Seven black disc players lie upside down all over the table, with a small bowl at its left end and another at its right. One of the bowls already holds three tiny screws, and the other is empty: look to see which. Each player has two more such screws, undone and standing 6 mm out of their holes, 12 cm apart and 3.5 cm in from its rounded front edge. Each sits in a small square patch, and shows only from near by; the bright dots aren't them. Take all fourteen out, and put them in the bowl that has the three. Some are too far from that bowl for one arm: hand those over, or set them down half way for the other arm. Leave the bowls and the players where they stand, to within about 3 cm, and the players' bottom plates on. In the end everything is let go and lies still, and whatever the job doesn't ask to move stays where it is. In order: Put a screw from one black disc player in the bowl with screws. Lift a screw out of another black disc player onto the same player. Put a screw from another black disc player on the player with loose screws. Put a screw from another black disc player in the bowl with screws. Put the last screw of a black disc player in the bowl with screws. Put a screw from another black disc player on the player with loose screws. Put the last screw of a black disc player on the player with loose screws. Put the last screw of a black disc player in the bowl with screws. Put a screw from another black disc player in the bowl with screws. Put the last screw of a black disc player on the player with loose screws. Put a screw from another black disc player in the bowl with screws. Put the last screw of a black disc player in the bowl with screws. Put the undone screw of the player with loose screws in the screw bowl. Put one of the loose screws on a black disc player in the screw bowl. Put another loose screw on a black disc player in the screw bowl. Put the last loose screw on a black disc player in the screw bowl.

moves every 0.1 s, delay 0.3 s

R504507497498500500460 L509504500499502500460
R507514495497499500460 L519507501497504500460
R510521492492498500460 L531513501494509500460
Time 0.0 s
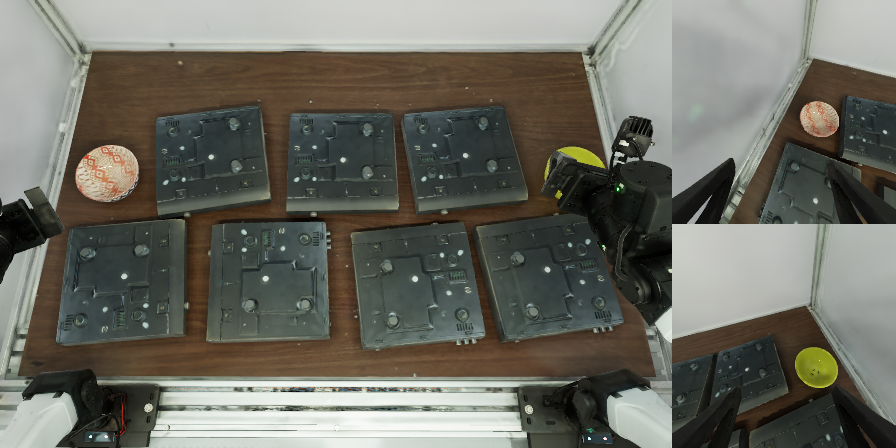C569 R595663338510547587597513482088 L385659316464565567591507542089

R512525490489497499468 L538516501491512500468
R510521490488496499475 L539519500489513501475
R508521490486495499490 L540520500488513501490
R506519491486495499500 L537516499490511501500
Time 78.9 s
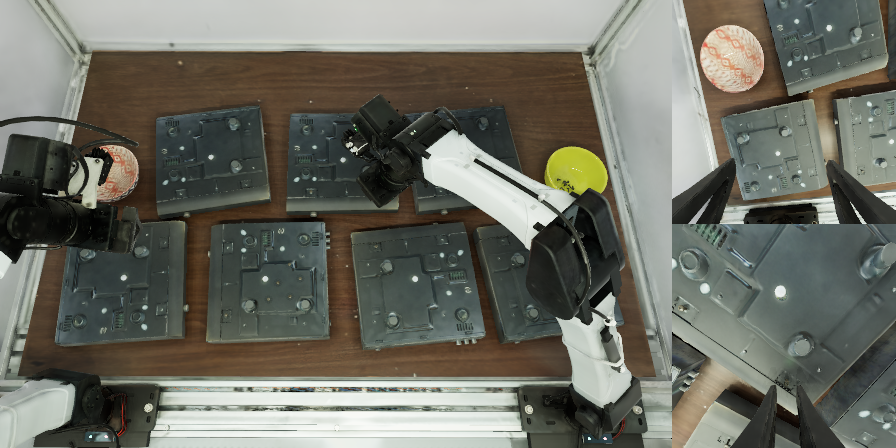C569 R519706344483597518576502565017 L414679315504595530599500486087

R499504502
R500503501
R500503501
R500503501
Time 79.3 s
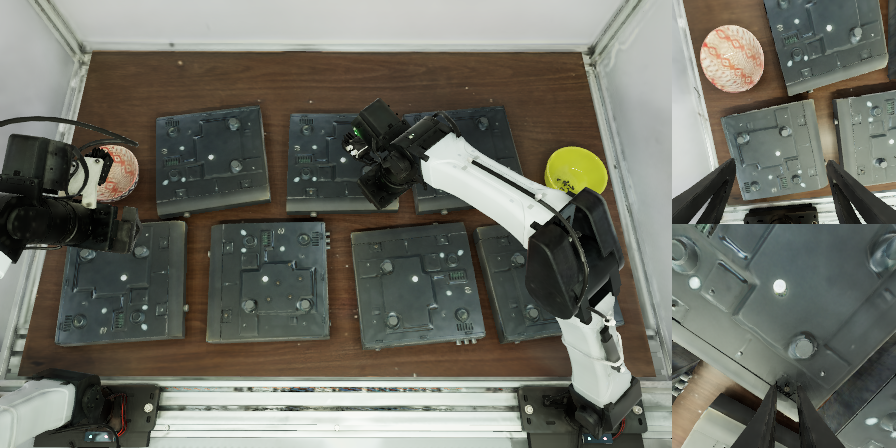C569 R520708343483597517576502565017 L414679315504595530599500486087

R500503501
R500503501
R501503500
R501503499
R502503499
R502503499
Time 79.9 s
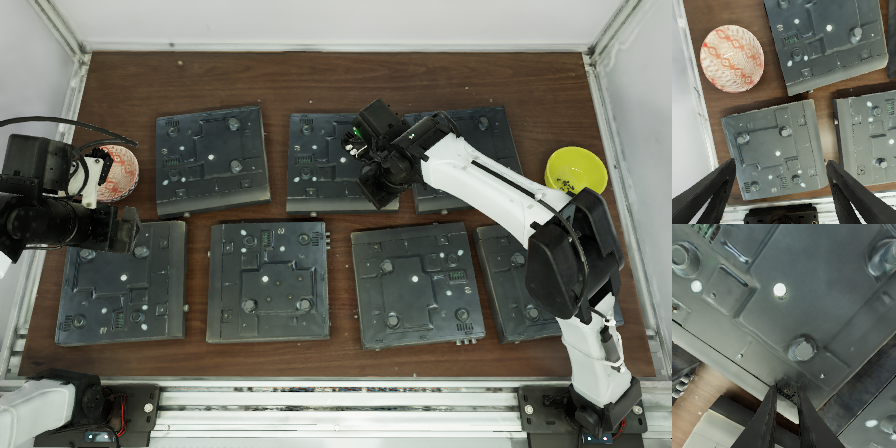C569 R519708344482597518576502565017 L414679315504595530599500486087

R502503499
R501503498
R501501499500500499482
R500500499500500499482
R502500500499500499492
R502500500
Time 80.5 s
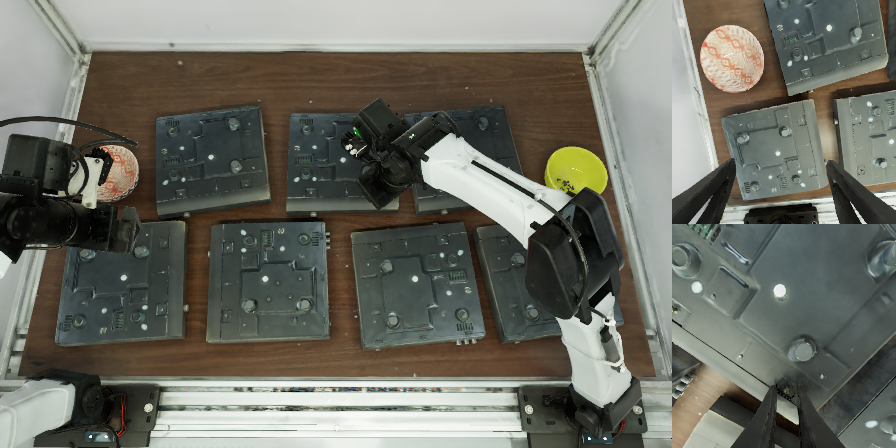C569 R519708344482597518576502565013 L414679315504595530599500486087

R502500499
R502500499
R502500499
R502500499
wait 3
R502500499
hold
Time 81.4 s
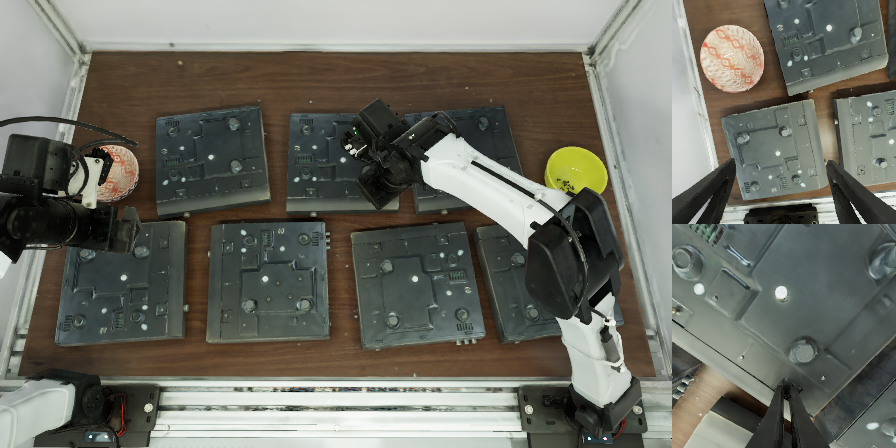C569 R519708344481597518576502565004 L414679315504595530599500486087

hold
hold
R501487499
R501474499
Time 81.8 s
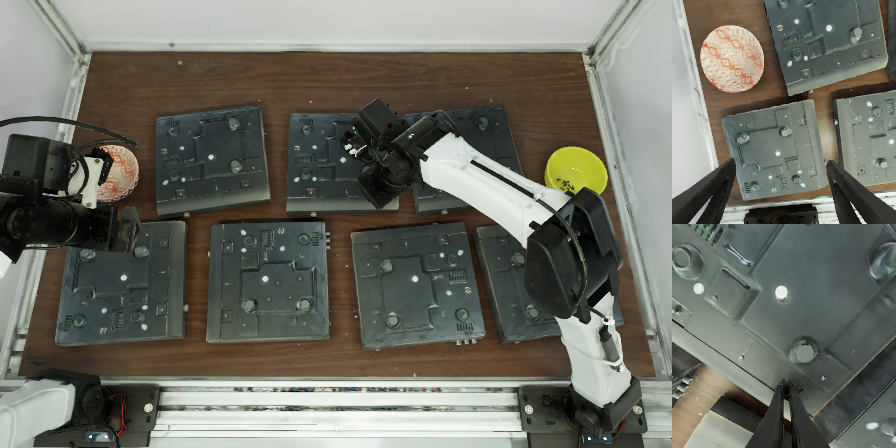C569 R519708344482597518576502566004 L414679316504595531599500486087

R501465499
R501458498
R500461499
R500463499
R500469500
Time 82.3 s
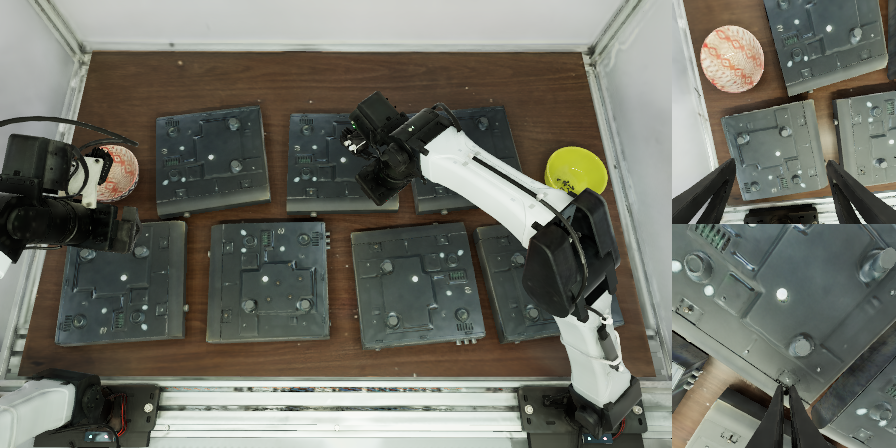C569 R519704344483597516576502565004 L414679316504595531599500486087

R500474500
R509481502
R518487503502502502496
R531488506503504502496
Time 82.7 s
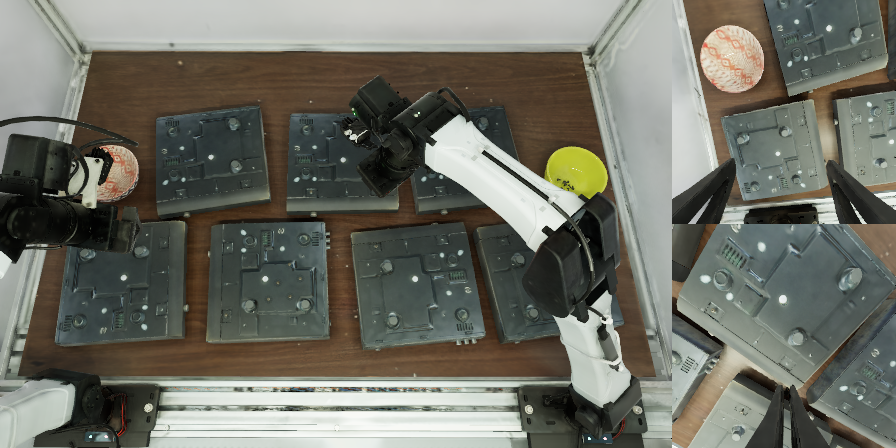C569 R519696343484597516576502565004 L414679316504595531599500486087

R540484508504507504496
R541472513508508507496
R539465516511507508496
R535466516511506508496
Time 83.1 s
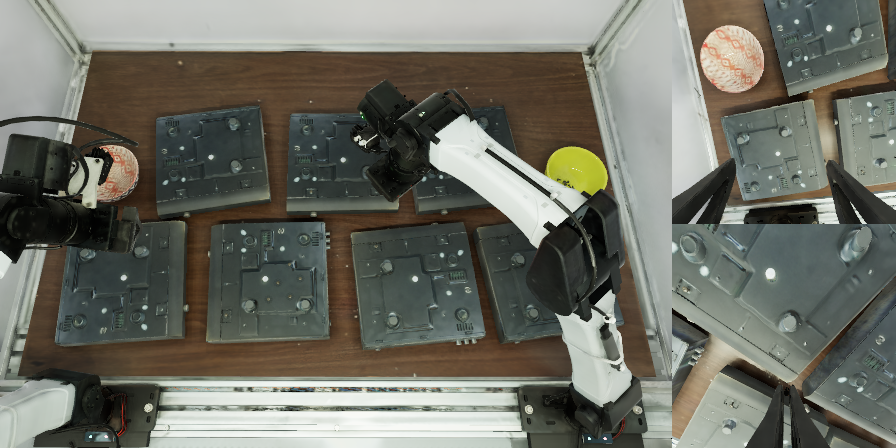C569 R527700341490599510577502564004 L414679316504595531599500486087

R534471515510506507496
R536477514509506507496
R536479512509505506496
R537478512509505506496
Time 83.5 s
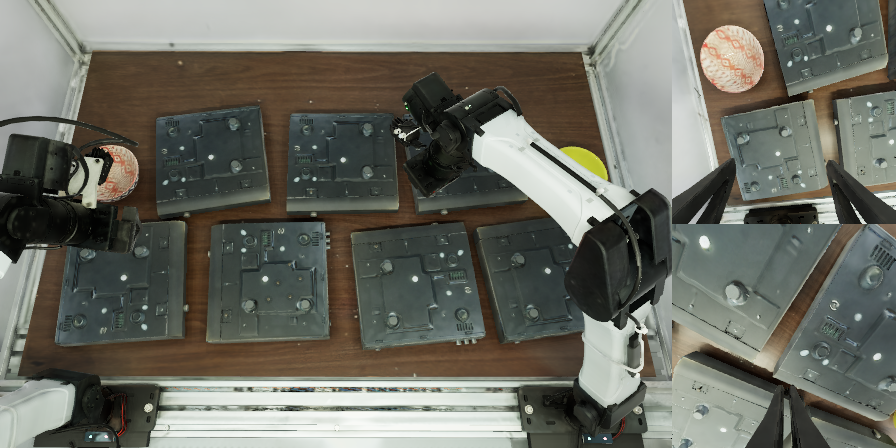C569 R541697343490599512582501557004 L414679316504595531599500486087

R537476513510505507496
R534476513510505507496
R536477513509505506496
R536478513509505506496
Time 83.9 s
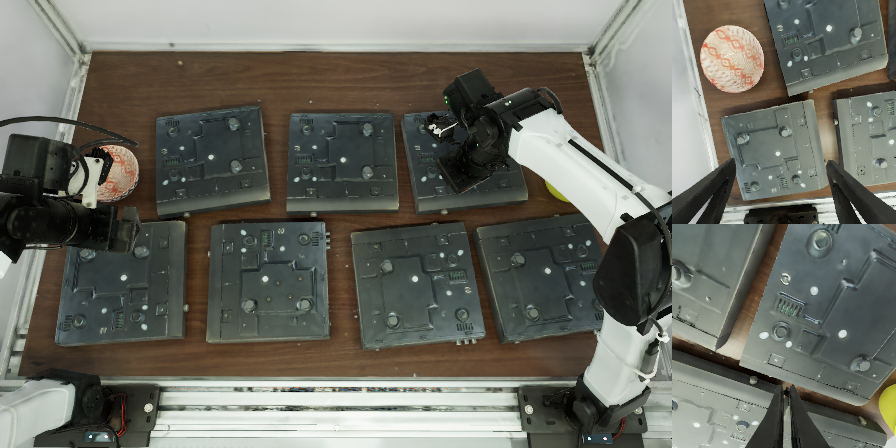C569 R555698345492599513586501551004 L414679316504595531599500486087

R535480511509505506496
R536481509508505506496
R537480510509505506496
R535479511509504506496
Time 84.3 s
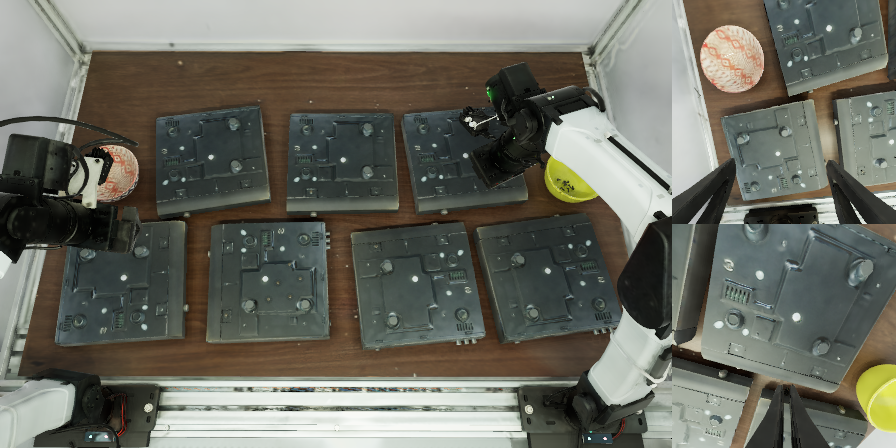C569 R569697347493599515590500544004 L414679316504595531599500486087

R536480511509504505496
R536480511509504505496
R535481510509504505496
R536482510509504504496
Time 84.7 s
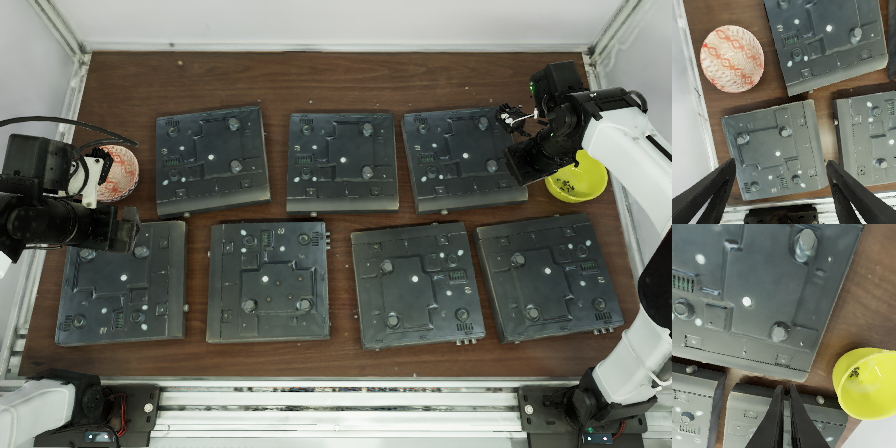C569 R583697348493599515593500537004 L414679316504595531599500486087

R538483510509504504496
R536484511509504504496
R533494511509504503496
R530502512509504503496
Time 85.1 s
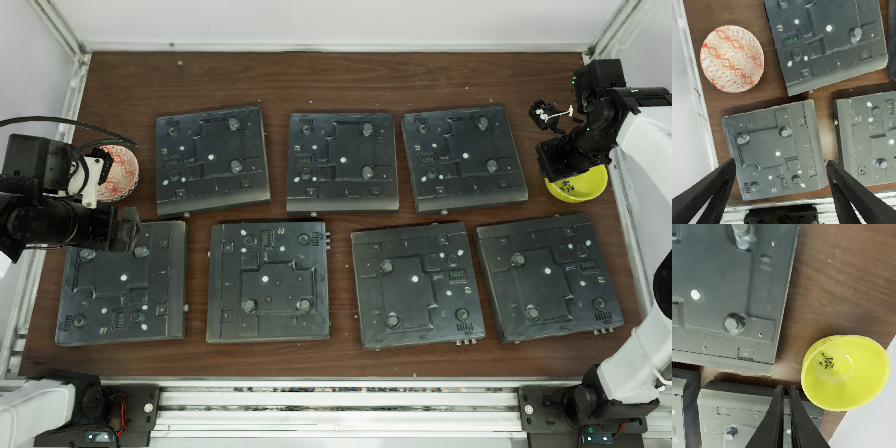C569 R599697350494599516595501530004 L414679316504595531599500486087

R525509512509504503496
R515507511508502503496
R508511511507503503496
R501513512507503503496
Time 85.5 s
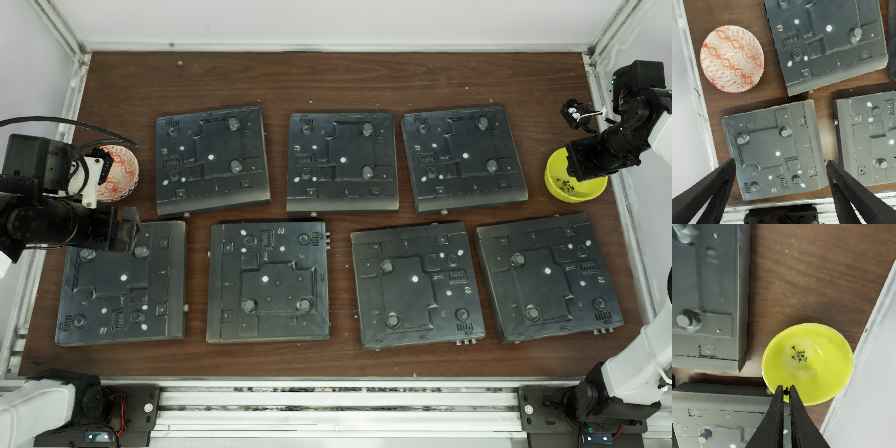C569 R609698350495598518597501525004 L414679316504595531599500486087

R500515511507503503496
R500513510507504503496
R500509511507505503496
R500505512507505503496
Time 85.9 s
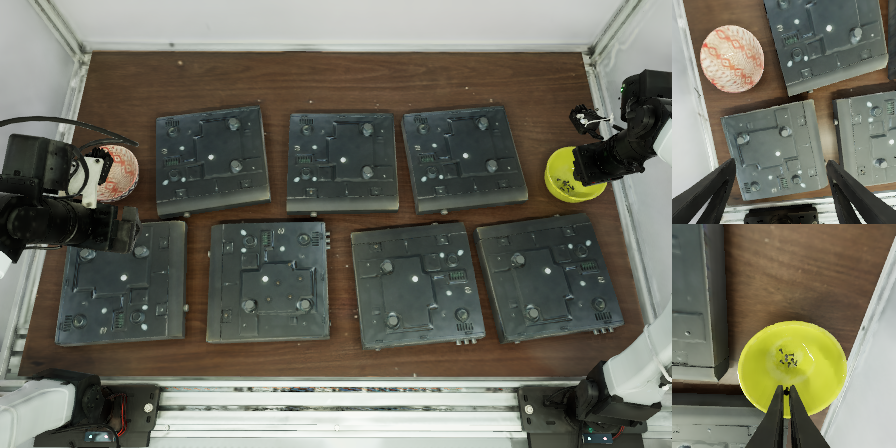C569 R613704350495598519598500522004 L414679316504595531599500486087

R500504512507505503496
R500504510506505503496
R500505508506505503496
R499504508506504502496
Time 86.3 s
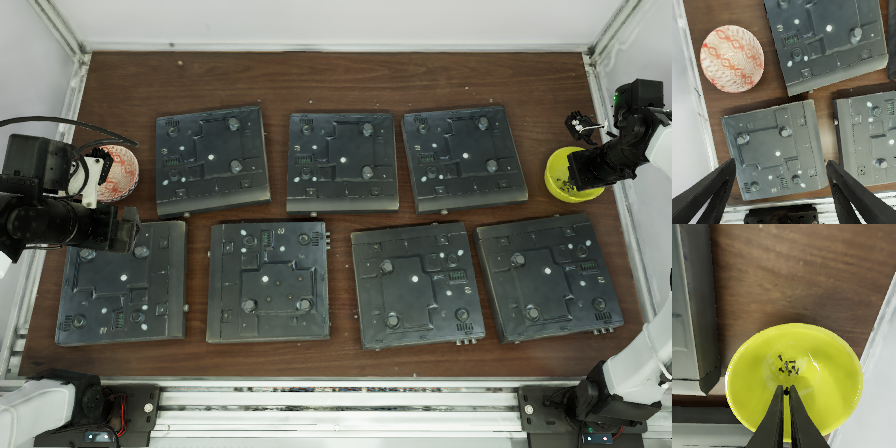C569 R613708351495598519598500521004 L414679316504595531599500486087

R499501508506504502496
R500498509506503502496
R500496509506503502496
R499496508505503502496
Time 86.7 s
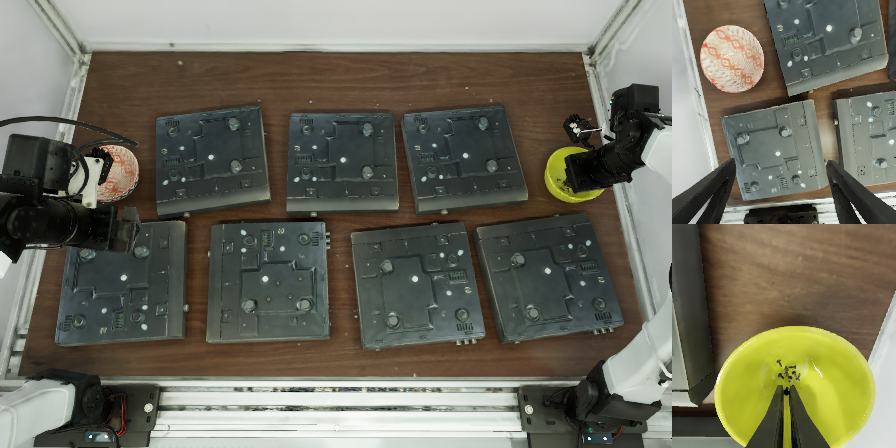C569 R613711351496598520598501519004 L414679316504595531599500486087

R499496507505503502496
R499496507505503502496
R499497506504502502496
R499496505504501502496
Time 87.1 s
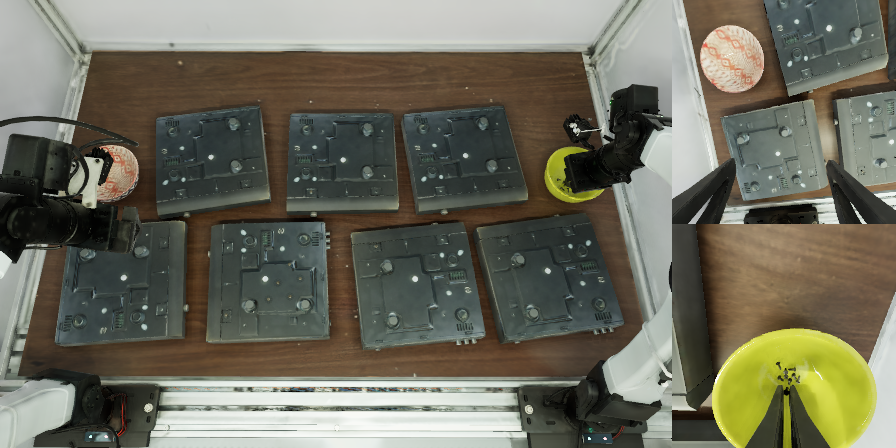C569 R613711351496598521598501518004 L414679316504595531599500486087

R499495504503500502496
R500495502
R500495501
R500495501
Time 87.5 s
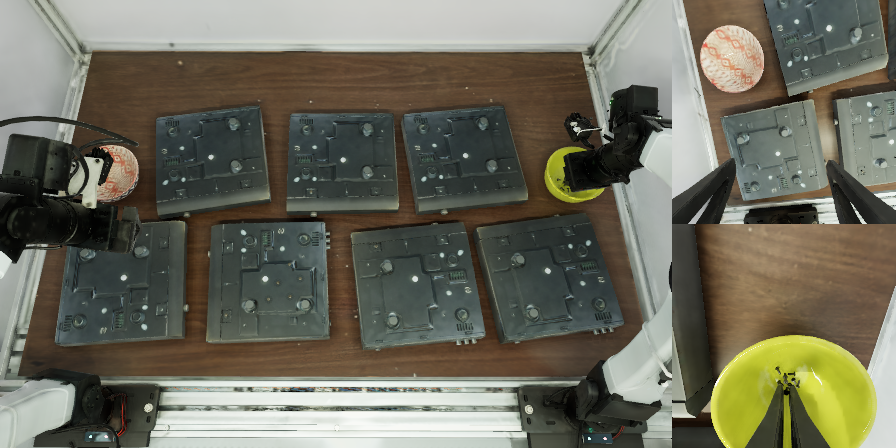C569 R613711353495597523599501516004 L414679316504595531599500486087

R499495501
R500496501
R500496501
R500496501
